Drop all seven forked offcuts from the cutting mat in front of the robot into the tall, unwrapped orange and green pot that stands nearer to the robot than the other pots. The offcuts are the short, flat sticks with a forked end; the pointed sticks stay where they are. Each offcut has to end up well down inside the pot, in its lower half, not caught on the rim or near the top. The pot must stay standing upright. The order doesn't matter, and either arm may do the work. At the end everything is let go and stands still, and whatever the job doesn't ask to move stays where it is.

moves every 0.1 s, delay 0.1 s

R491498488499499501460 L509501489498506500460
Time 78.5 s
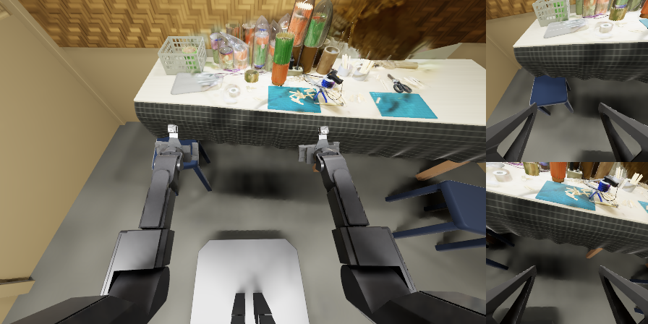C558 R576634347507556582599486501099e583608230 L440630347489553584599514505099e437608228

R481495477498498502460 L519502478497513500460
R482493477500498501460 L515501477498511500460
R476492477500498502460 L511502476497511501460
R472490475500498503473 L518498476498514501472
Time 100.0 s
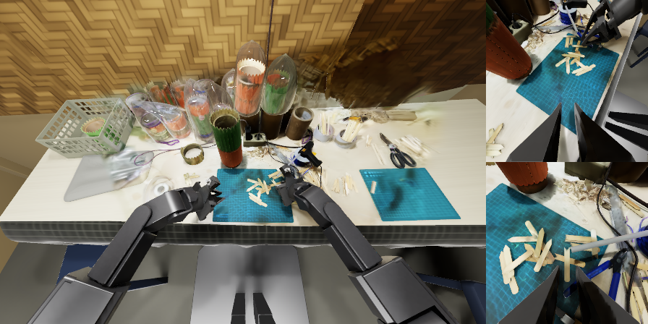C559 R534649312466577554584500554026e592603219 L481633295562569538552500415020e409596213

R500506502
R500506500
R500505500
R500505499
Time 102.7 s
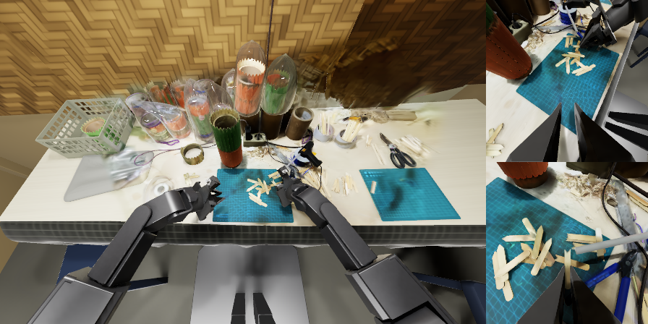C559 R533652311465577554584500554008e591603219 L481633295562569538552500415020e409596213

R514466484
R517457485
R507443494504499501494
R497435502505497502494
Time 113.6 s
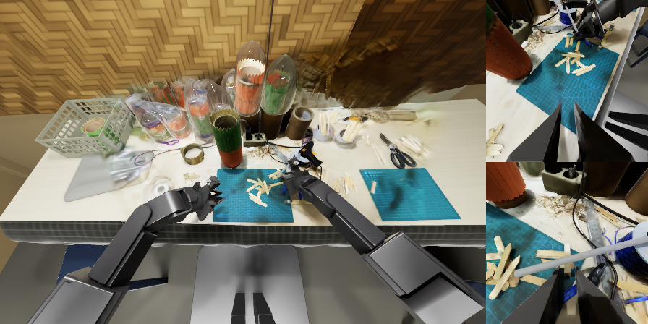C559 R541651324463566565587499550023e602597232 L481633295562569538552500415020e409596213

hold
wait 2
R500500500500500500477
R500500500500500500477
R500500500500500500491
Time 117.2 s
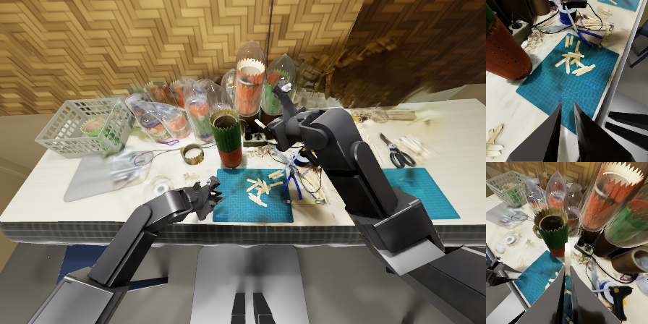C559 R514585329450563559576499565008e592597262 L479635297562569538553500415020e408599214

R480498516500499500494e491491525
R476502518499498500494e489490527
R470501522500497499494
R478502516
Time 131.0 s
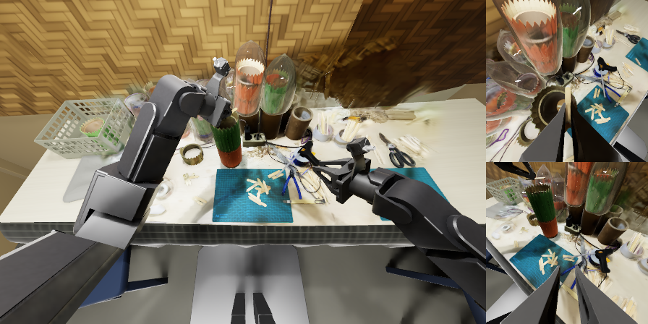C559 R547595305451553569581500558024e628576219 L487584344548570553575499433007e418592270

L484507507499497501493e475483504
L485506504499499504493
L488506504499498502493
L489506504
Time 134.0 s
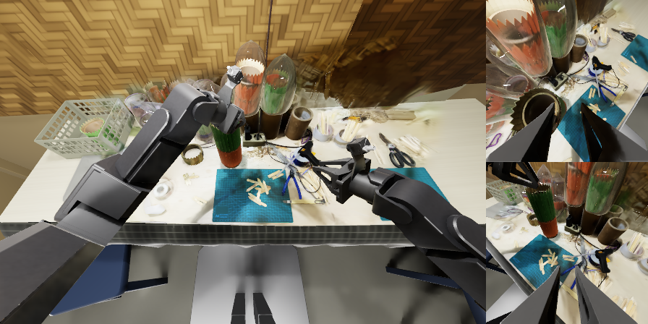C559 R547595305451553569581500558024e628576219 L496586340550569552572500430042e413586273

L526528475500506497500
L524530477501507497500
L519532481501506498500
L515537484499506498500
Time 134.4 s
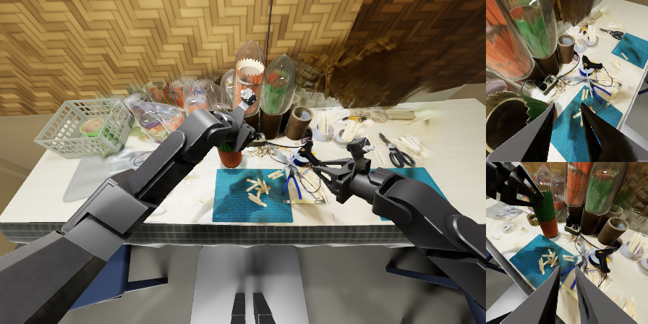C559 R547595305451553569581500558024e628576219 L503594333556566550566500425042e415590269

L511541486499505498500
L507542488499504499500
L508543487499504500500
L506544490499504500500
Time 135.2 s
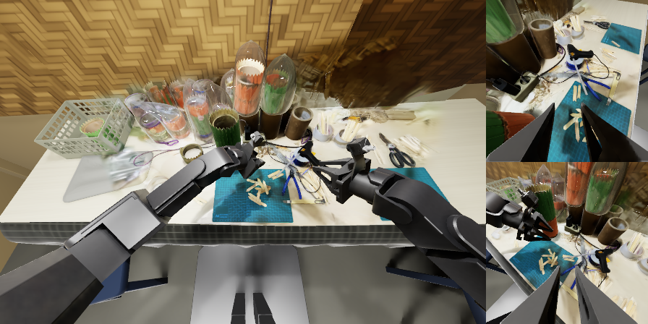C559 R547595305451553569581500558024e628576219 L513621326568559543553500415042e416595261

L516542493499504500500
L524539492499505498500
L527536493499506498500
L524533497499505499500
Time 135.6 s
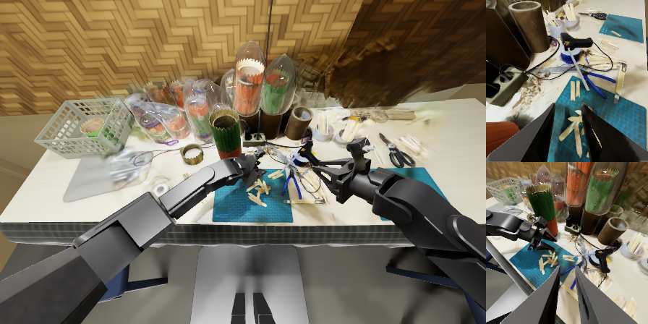C559 R547595305451553569581500558024e628576219 L518636324571558539548501412042e420597262

L520527501
L518519503500502500500
L517512500500503499500
L515510500
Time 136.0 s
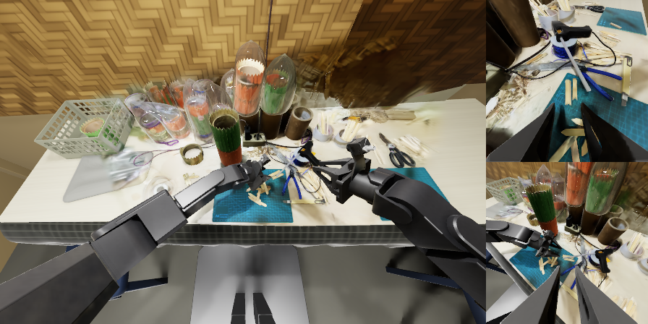C559 R547595305451553569581500558024e628576219 L523646325573558536545500410042e426598265

L514509501
L515507499
L514506498
L513505499
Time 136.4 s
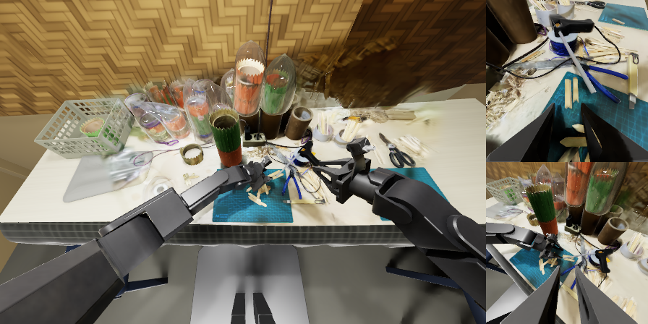C559 R547595305451553569581500558024e628576219 L524650326573558536544500410042e428598266

L512502499
L512502499
L513502499
L513502499
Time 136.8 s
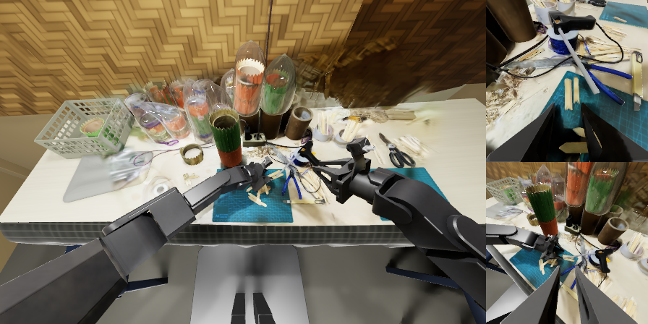C559 R547595305451553569581500558024e628576219 L525652326573558536544500410042e430598267

L512500498
L511498498
L511498497
L511497497
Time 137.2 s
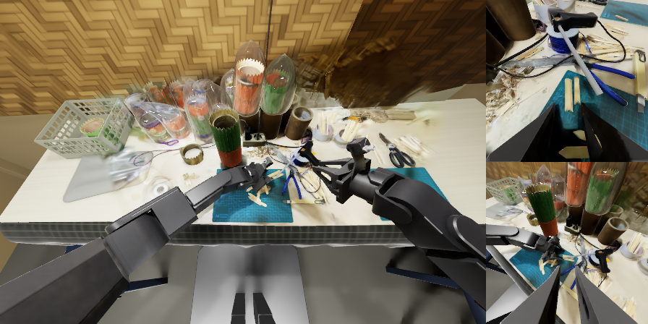C559 R547595305451553569581500558024e628576219 L526653326573558536544500410042e431599267

L511497497
L508497498
L504499499
hold
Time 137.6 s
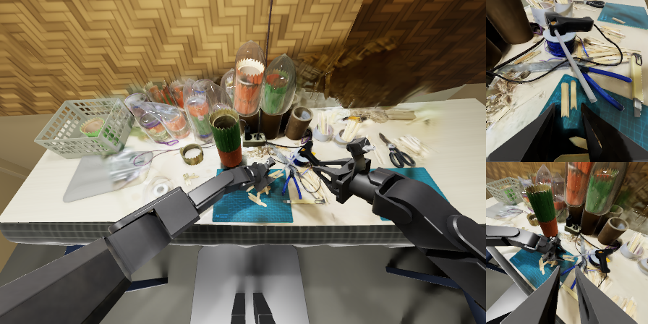C559 R547595305451553569581500558024e628576219 L528653326574557535543500410042e433599268

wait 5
L501503500
L502505500
L503508500
L503508501
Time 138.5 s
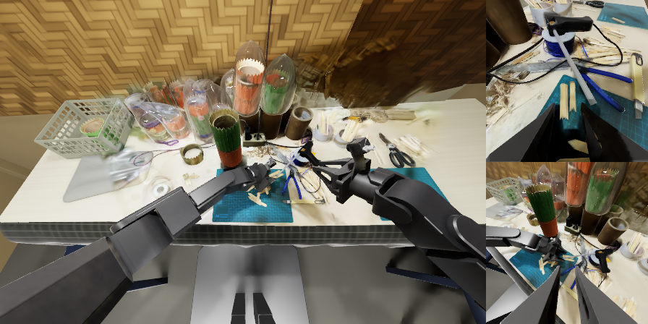C559 R549592302452553570582500557024e628574215 L531651324575557534542500409042e434597267

L501507501
L499505501
L500500500
hold
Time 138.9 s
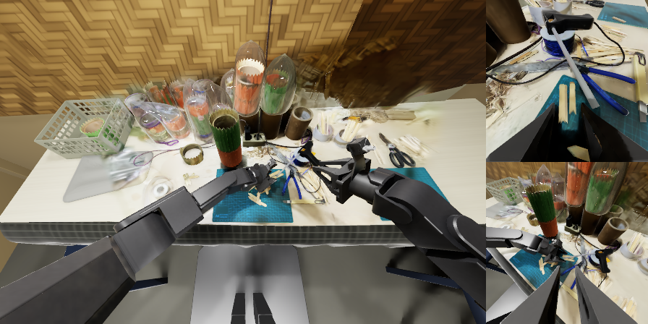C559 R549592302452553570582500557024e628574215 L532652324575557534542500409042e436597268

hold
hold
L501500500500500499460
L500502500500500499460
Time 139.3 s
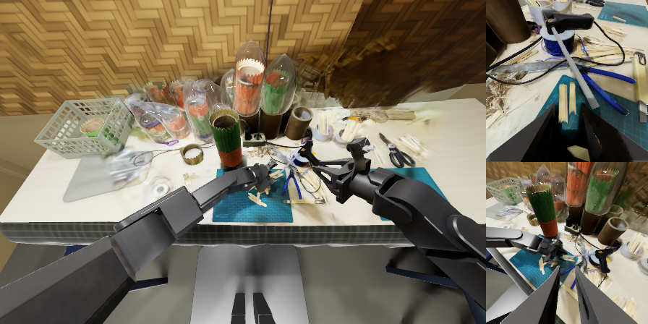C559 R549592302452553570582500557024e628574215 L532652324575557534542500409034e436597268

L500502500500500499472
L500503500500500500484
L499503500500500500484
L500502499500500500484
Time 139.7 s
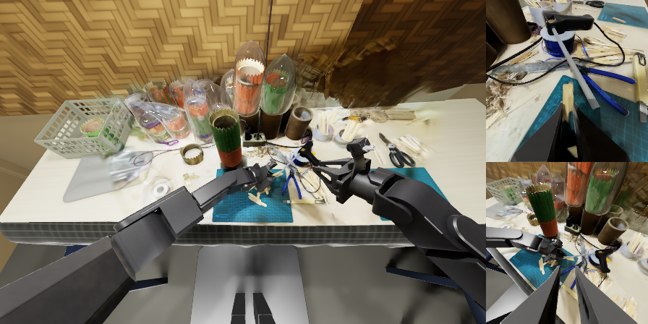C559 R549592302452553570582500557024e628574215 L532652324575556534542500409016e436597268

L499502500
L499502500
L499502500
L499502500
L499502500
L499502500
L499502500
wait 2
L497498498
L495495497
L489488495
L485480493
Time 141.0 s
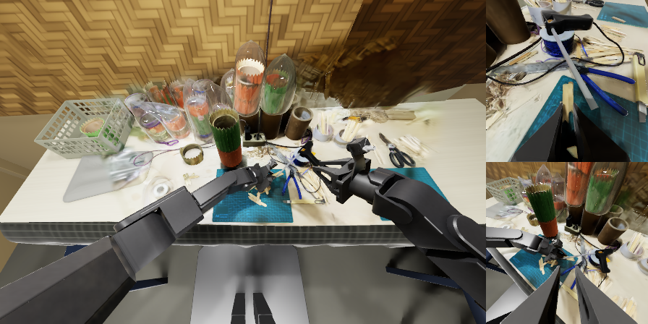C559 R549592302452553570582500557024e628574215 L533652323575557534541500409016e435597267

L475473492499497499490
L470468493499495500490
L474454495500492500490
L477444497499490501490
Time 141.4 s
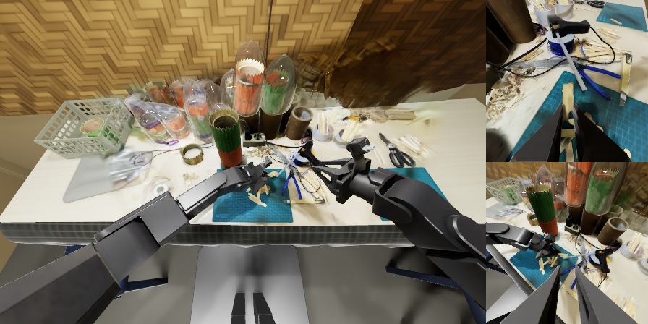C559 R549592302452553570582500557024e628574215 L524644321571561536545499411016e427597263

L481437501500490499490
L480437505501490499490
L476442508500489501490
L473444509499489501490
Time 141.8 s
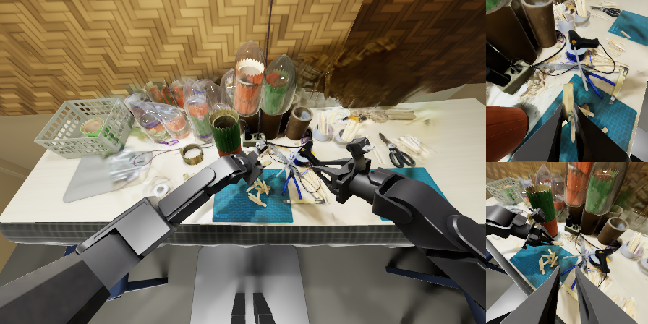C559 R549592302452553570582500557024e628574215 L515624322561566544559499419016e421596259

L475443511499490501490
L475441515501490502490e499497507
L481437518502490501490e505495515
L487437517501489500490
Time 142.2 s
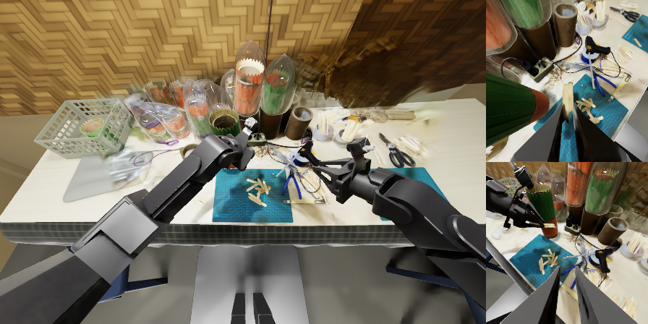C559 R549592302452553570582500557024e628574215 L506610325550573547570499428016e419595259

L500435517503496498490
L503434519505500497490
L489453521503500497490
L479470521503501497490e474474518
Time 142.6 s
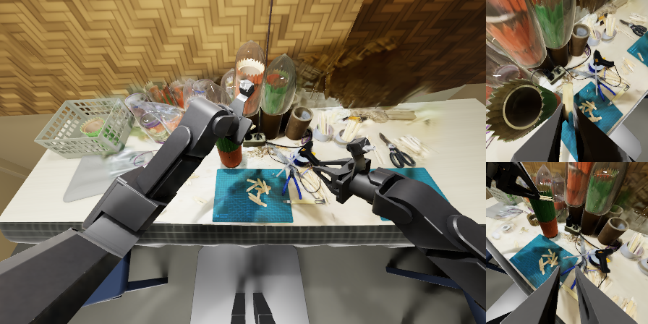C559 R547595305451553569581500558024e628576219 L499589336543574552577500437016e421592271

L471485518e467474511
L463497518501498504490
L471501514
L474503511
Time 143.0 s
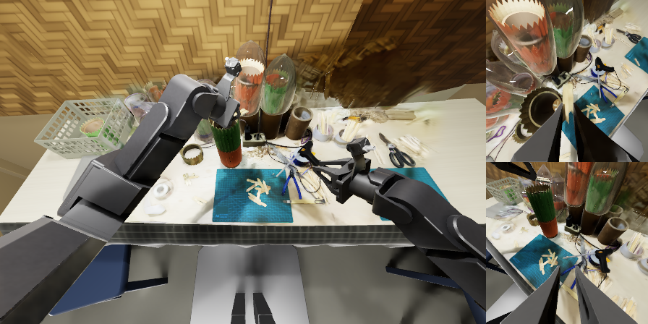C559 R549592302452553570582500557024e628574215 L494581340546572552575500434016e414582276

L477502509e476485498
L480502507e477484499
L482501505
L486502503
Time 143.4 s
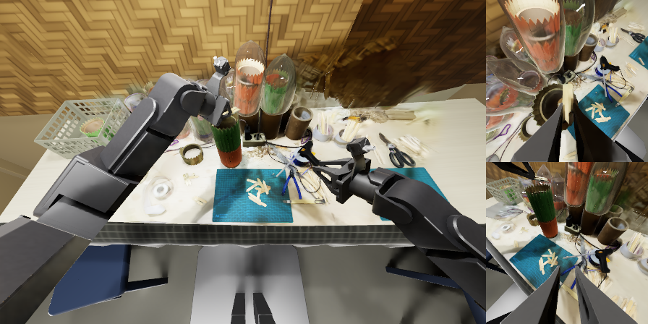C559 R549592302452553570582500557024e628574215 L488581343546572552576500435016e408578275

L487502503
L486501503e485490498
L485501504e484488498
L485501504
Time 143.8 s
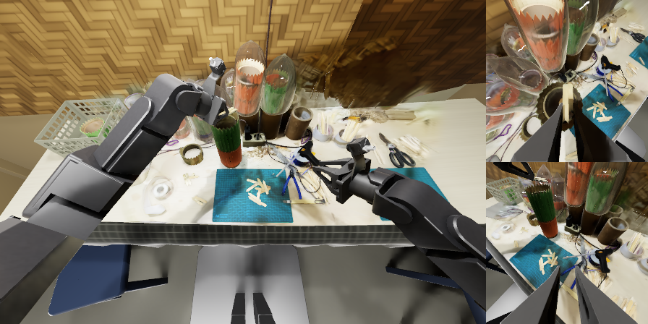C559 R549592302452553570582500557024e628574215 L486582344546572552575499434016e405576274

L489501503
L492500500
L493499500
L494499500
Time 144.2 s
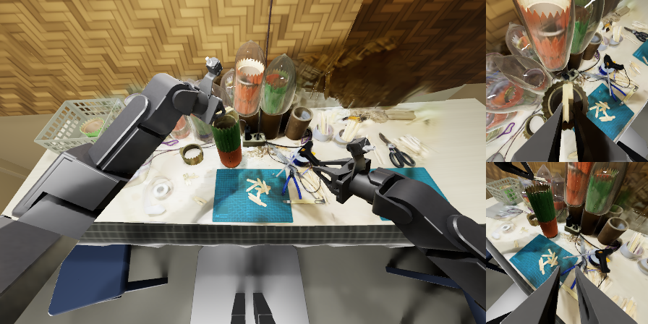C559 R549592302452553570582500557024e628574215 L484583345545572552576500435016e403574274

L494499499
L494499500
L494499499
L495499500
L498498500
hold
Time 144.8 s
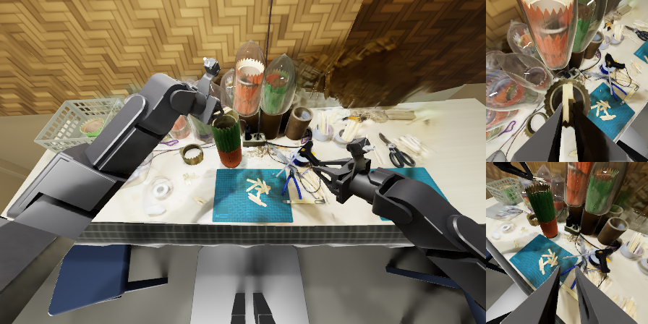C559 R549592302452553570582500557024e628574215 L482583345545573552576500435016e402574274

hold
L500499500501500500517
L500499500501500500517
L500500500500500500514
hold
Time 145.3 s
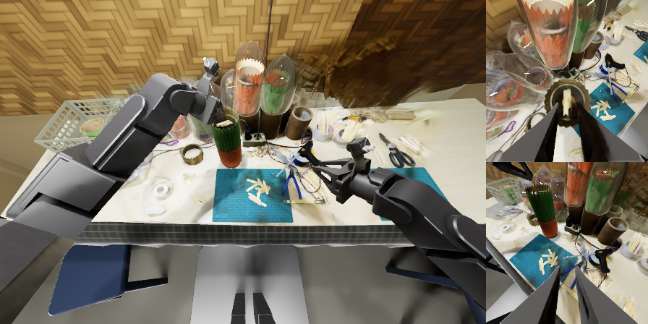C559 R549592302452553570582500557024e628574215 L482583345545573552576500435030e402574274

hold
hold
hold
L498489497
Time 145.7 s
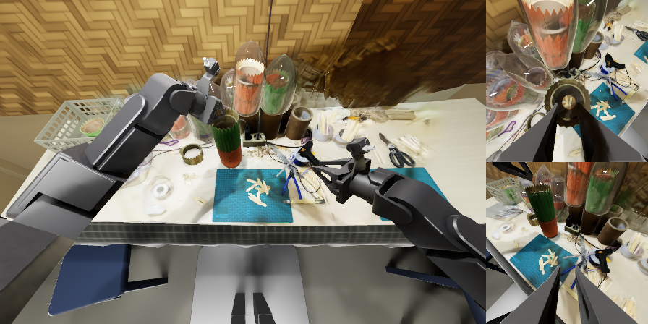C559 R549592302452553570582500557024e628574215 L482583345545573552576500435030e402574274

L496478495
L495463494
L495457493
L498471496e491483507
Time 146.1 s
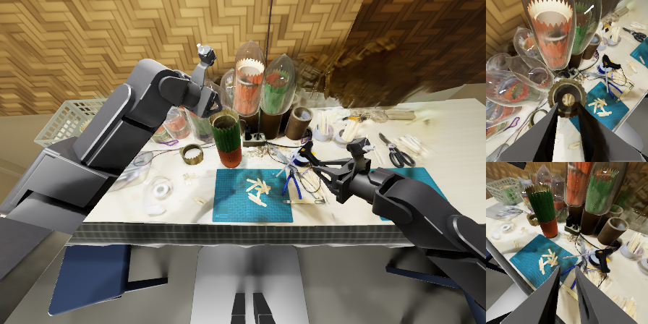C559 R549592302452553570582500557024e628574215 L480574343544574551576499435030e401571276

L500488499e493489503
L499504498
L502506497
L503505497
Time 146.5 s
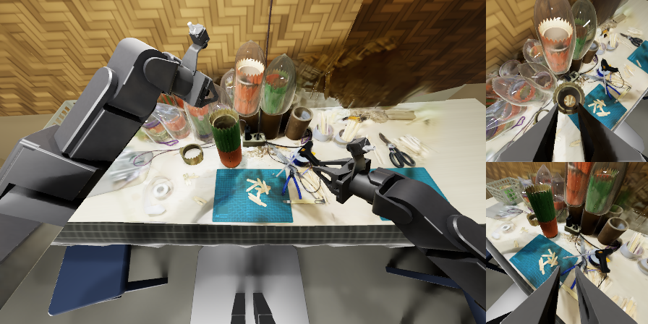C559 R549592302452553570582500557024e628574215 L479567343545572553576501435030e399566277

L502505497
L502505498
L502504498
L502503498
hold
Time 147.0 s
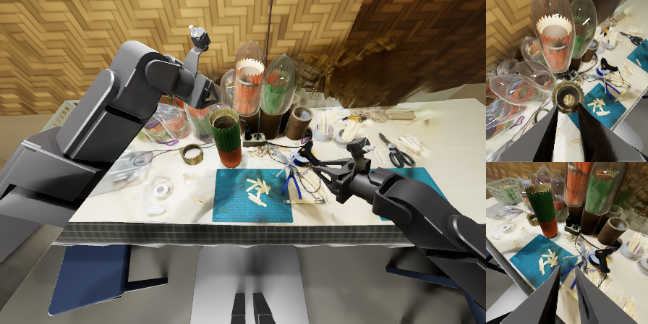C559 R549592302452553570582500557024e628574215 L479568343545572553576500435030e399567277

hold
hold
hold
hold
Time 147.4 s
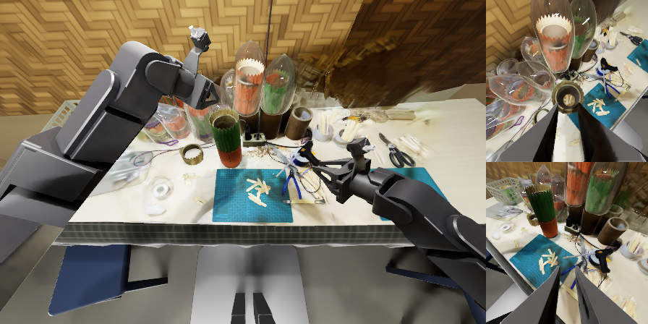C559 R549592302452553570582500557024e628574215 L479569342545572553576500435030e399567277

hold
hold
hold
hold
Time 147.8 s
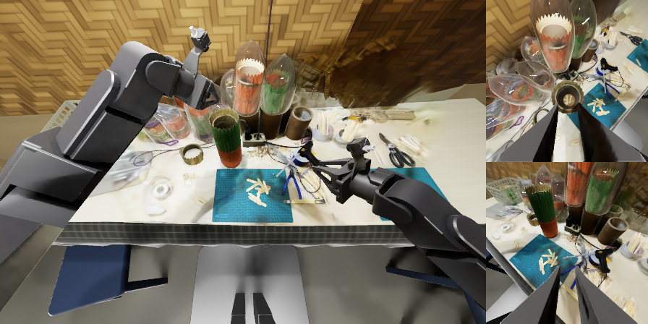C559 R549592302452553570582500557024e628574215 L479569342545572553576500435030e399567277

hold
hold
hold
hold
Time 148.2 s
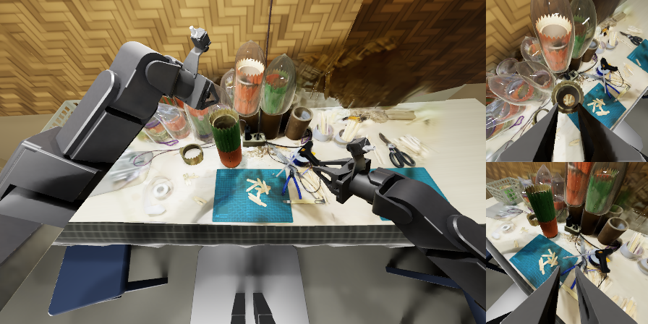C559 R549592302452553570582500557024e628574215 L480569342545572553576500435030e399567277

done
